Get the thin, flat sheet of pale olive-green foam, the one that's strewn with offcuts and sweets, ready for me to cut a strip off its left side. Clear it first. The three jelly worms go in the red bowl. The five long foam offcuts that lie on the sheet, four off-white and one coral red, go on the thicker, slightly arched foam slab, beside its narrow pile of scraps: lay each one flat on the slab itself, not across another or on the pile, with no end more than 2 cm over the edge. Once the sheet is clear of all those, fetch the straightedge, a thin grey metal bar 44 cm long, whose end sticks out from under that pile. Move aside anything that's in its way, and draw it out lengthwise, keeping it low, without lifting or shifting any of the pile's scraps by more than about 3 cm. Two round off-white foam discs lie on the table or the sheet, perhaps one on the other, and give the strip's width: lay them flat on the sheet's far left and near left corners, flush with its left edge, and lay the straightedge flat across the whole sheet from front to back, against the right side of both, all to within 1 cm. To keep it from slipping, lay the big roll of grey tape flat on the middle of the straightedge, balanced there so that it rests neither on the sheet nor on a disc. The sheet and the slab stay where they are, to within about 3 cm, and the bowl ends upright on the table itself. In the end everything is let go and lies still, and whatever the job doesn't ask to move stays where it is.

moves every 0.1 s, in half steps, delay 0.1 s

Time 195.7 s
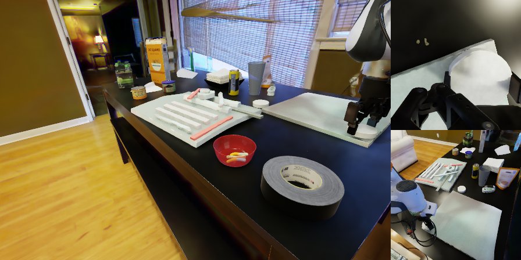C528 R626580381500600499403500474069e621414339

R504502503
hold
R503498496
hold
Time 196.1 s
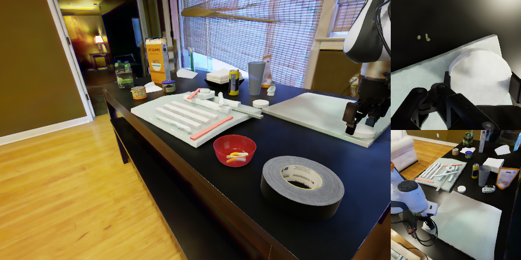C528 R626581382500600499403500475069e621415340

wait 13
R499498498500500500519
R498498501500500500519
R500498500500500500519
R500498500500500500512
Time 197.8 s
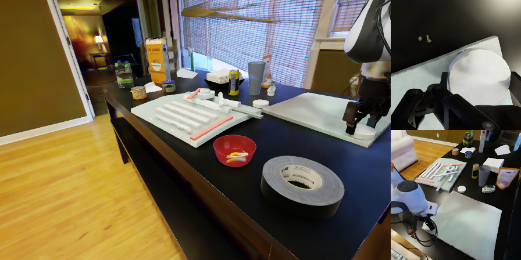C528 R626581382500600499403500474080e621415339

hold
hold
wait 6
R498480501
R498460501
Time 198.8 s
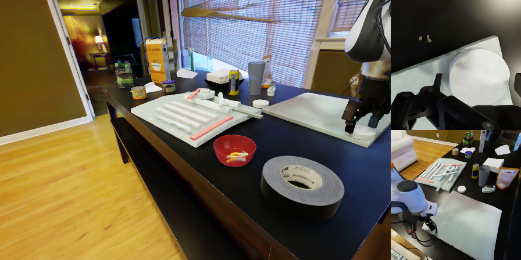C528 R626580382501600500403500474088e621414338

R486426518
R473398536
R456408555
R445428570502506504500
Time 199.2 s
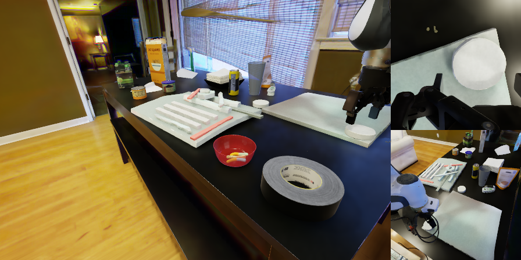C528 R626572385501600499404501472088e619410331

R448452579501506502500
R454478587
R457492593
R458504596
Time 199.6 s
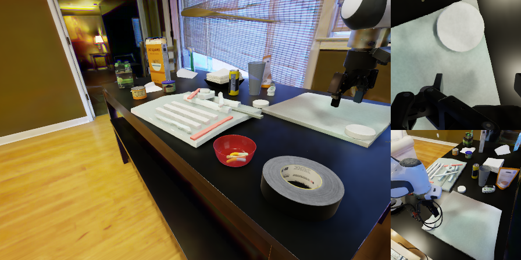C528 R617562395499600501404499473088e619407325

R457514599
R454522601497504495500
R452526602496504497500
R449528604
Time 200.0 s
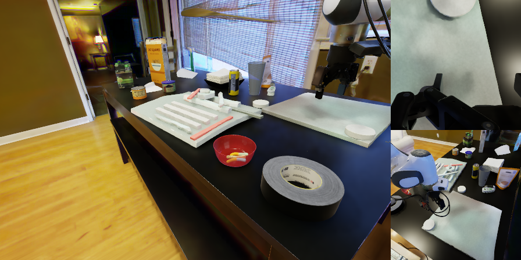C528 R611560407499600501404499473088e616409329

R449530604
R447530604496504497500
R444532603496504497500
R443532602496504497500
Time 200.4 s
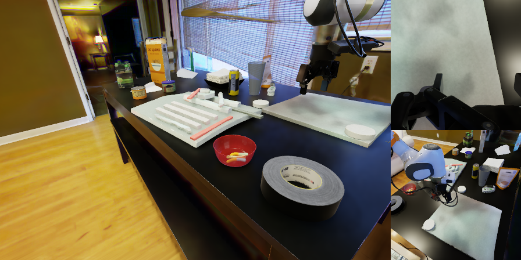C528 R604559420499600501404500472088e611413336

R443534602496506497500
R443536602497506499500
R441536603497504499500
R442538600496504500500
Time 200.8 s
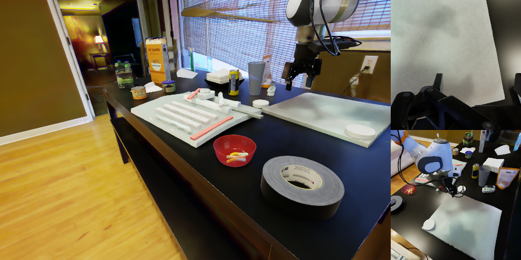C528 R597559433500600502404500472088e607419342

R440538601496504500500
R441540603496506500500
R441542603496506500500
R441548603496506500500
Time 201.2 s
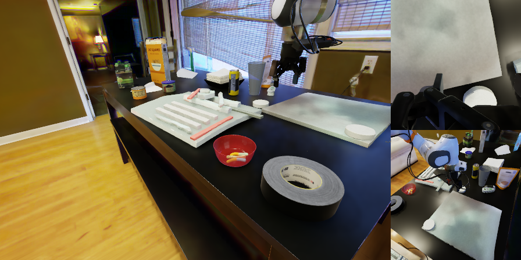C528 R589558446500600501404501471088e604426348

R441552598496506500500
R445556592496506500500
R455556576496504502500
R464562562496504502500
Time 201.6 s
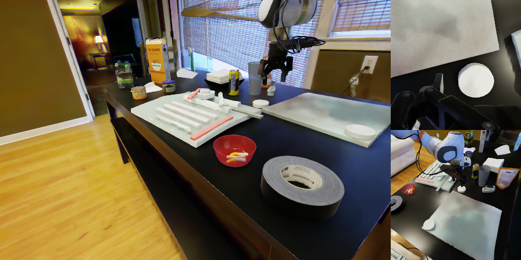C528 R582559458501600501404501471088e600435355

R472566552496506502500
R477568543496506502500
R477566536496506502500
R478562529495506503500
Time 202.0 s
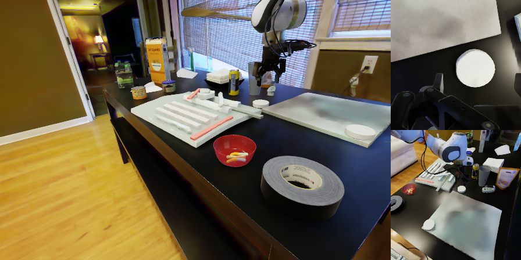C528 R579562465502600502404502471088e599442359

R480558523496506504500
R482556522496506504500
R483556520496506504500
R483556520496506504500
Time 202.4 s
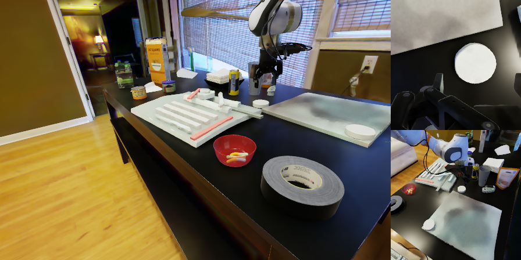C528 R578564468502600502404502471088e598447361

R485552514496506504500
R487550509496506504500
R487546506496506504500
R488544504496506504500
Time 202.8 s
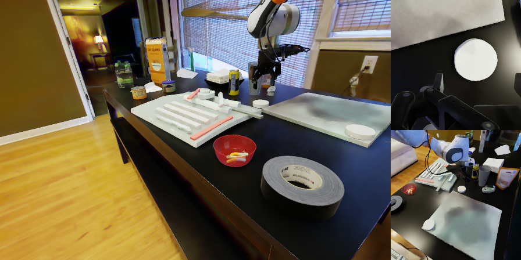C528 R577566470502600502404502471088e598450362

R489542501496506504500
R491542500496506504500
R494538501496506502500
R496528502
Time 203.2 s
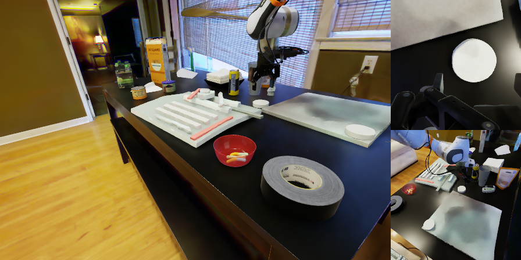C528 R576568470501600500404501472088e598452363

R496514502
R496502502
R497496499
R499494498
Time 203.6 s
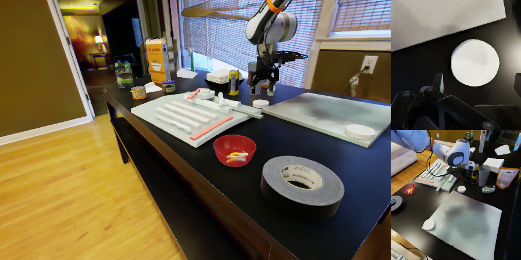C528 R576572470501600500404501473088e599455364

R501496497
R500498496
R502498495
R500498496
R500498496
R500498496
R500498496
R500498496
R500498496
R500498496
R502498495
R502498495
R500498496
R501496497
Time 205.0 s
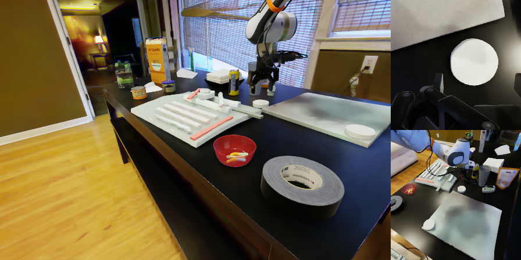C528 R575572470501600500404500473088e599455364

hold
hold
hold
hold
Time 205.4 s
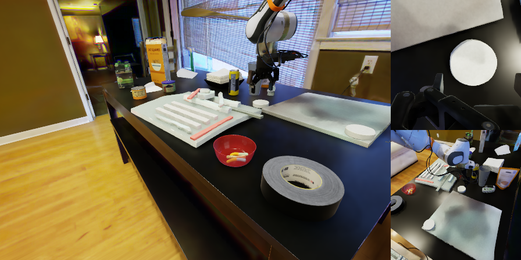C528 R575571470500600499404500473088e599454364

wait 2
R499522503
R496542502
R496556502
R496562506
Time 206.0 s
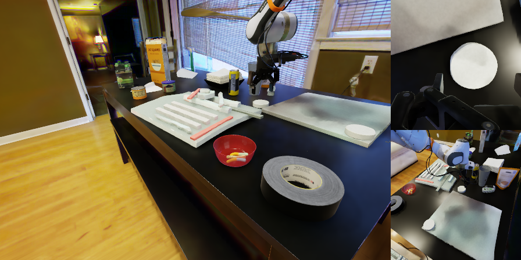C528 R576572468501600498404500474088e598455364

R495562512
R493554517505498502500
R492540520506498504500
R491534522506498504500
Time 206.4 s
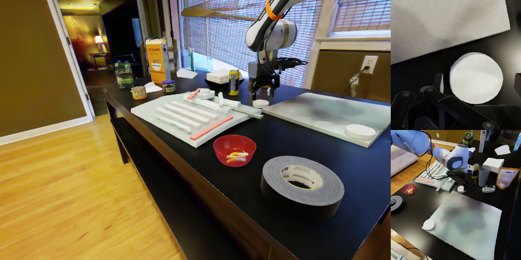C528 R576579466502600497404501474088e598457365

R491532522506498504500
R491534522506498504500
R491536522506498504500
R492538524506498504500
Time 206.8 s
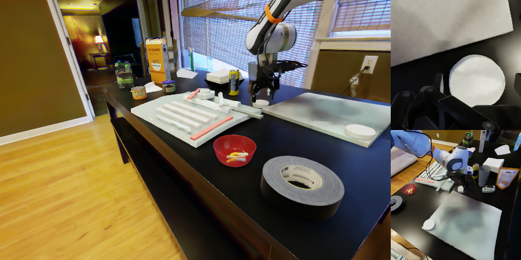C528 R576581466501600497403501474088e598459365

R492534524506498504500
R490528525506498504500
R491522527506498504500
R491518527506498504500
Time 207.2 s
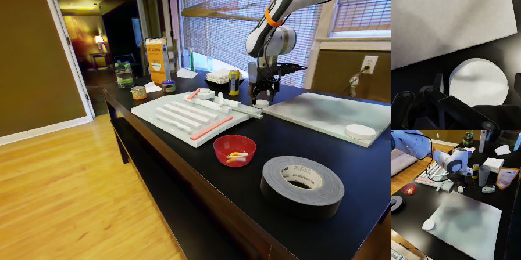C528 R576584466502600497403501474088e598460366

R491516527506498504500
R491518527506498504500
R492516524
R495512518
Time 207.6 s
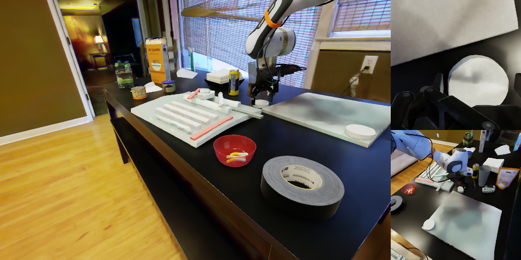C528 R576585467501600499404501474088e598461366

R497506513
R499500507
R499496503
R499496498
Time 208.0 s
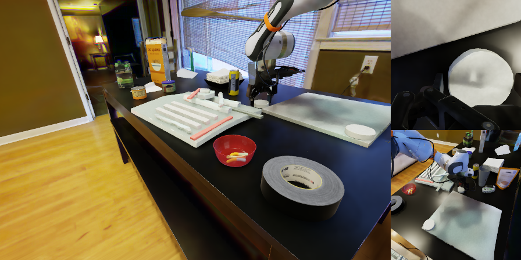C528 R575586470500600500403500474088e598464367

R500496496
R501498493
R501498493
R501498493
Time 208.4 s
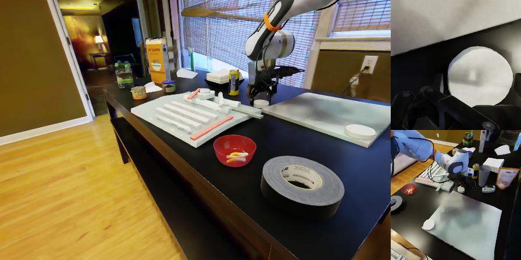C528 R575586470500600501404500473088e598464367

R502498495
R502498495
R502498495
R502498495
R502498495
R502498495
R502498495
R502498495
R500496496
R500496496
R501496497
R501496497
R499496498497500499460
R499496498497500499460
R499498498497500499460
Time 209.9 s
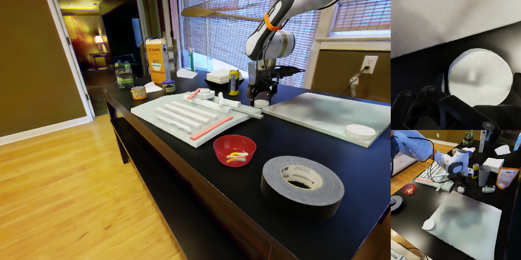C528 R575586469500600500404500473080e598464367

R500500500500500500460
R500500500500500500460
R500502500500500500460
R500502500500500500460
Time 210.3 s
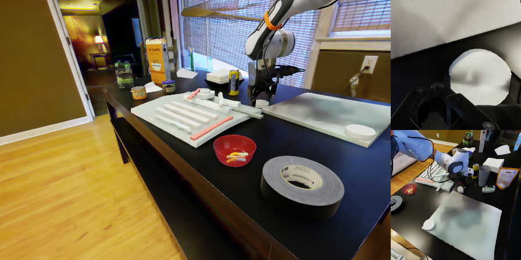C528 R575586469500600500404500473069e598463367

hold
R500482500
R500462500
R506426481500490500490
R514396462500480500490
R524408432499468498490
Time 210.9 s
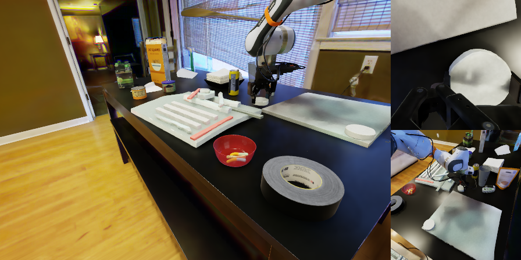C528 R575581469499600500404499471069e599459366

R534430410498458496490
R536462402498458496490
R534486407502458499490
R527500424504464500490
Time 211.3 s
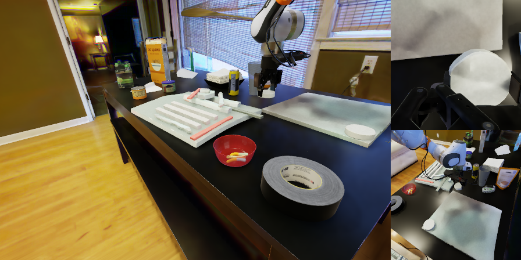C528 R578571459500600497411498454069e600445361

R524504441506470499490
R520504459506476499490
R515502472507482501490
R511512486507486501490
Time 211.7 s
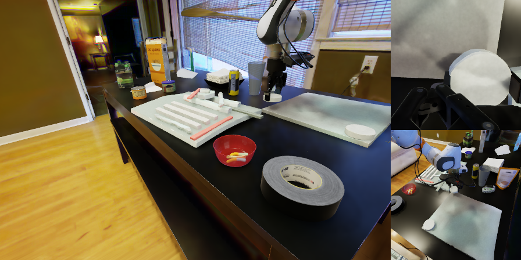C528 R581572449500600496419498441069e601438357

R509520496509490500490
R508526503509492500490
R506526508509494500490
R506524513507496501490
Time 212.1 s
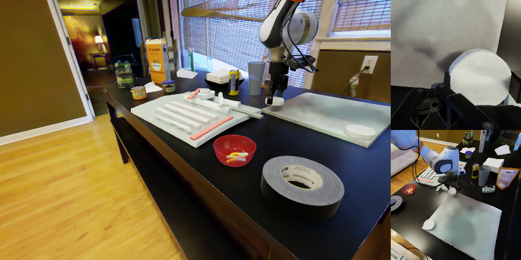C528 R582575445501600496422498437069e602437357

R506524517507496501490
R505526520507496501490
R504528522509496500490
R503528523509496500490
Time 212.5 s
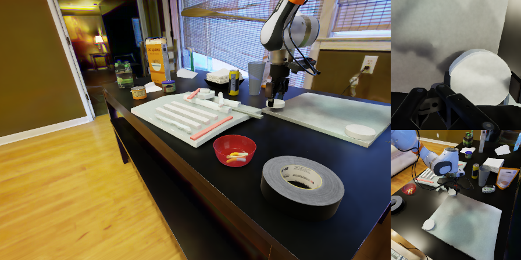C528 R583577444500600496423498436069e602437357

R503524523509498500490
R501518524509498500490
R502514526509498500490
R502510526509498500490
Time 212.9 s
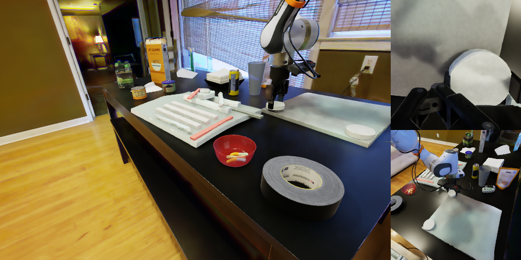C528 R583579443500600496423498436069e602438357

R503510525507498501490
R503510525507498501490
R503510521507500501490
R501508515
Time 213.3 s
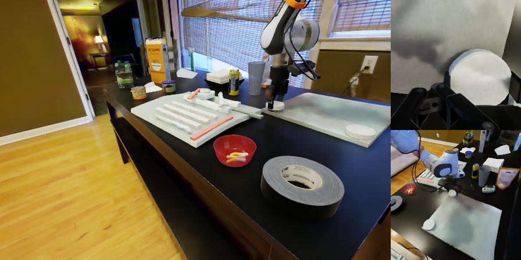C528 R583580445500600498424499435069e602439358

R498504510
R496502506
R496498504
R497498504
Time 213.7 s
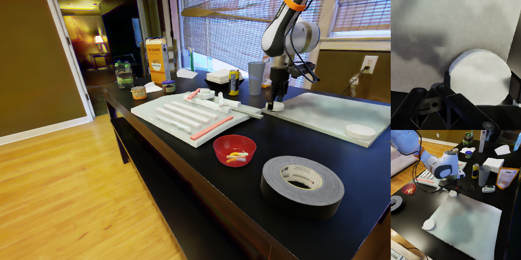C528 R583581446500600500424500435069e603440358

hold
hold
hold
hold
R502500499497500499519
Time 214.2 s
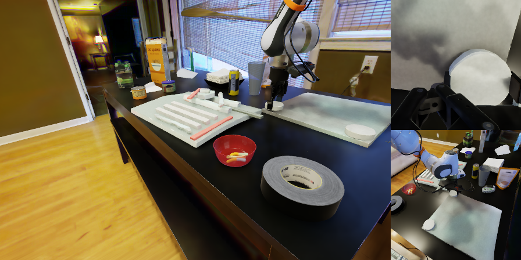C528 R583580447500600500424500435069e603440359

R500500500497500499519
R502500499497500499519
R501500497497502499512
R503498496
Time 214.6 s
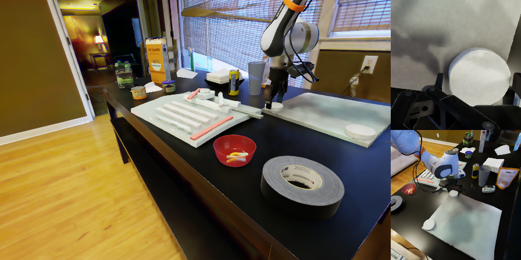C528 R583581447500600501424500435086e603440359

R503498496
hold
hold
hold
